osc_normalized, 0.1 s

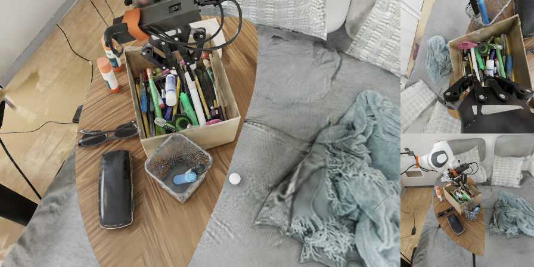R 732 253 114, 37 -24 -90, -91 -29 -30, 18. Camera 846 -137 648, -10 44 -89, 98 21 0

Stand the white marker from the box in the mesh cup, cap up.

[0.005, -0.004, -0.015, -0.005, 0.012, 0.022, 0.59]
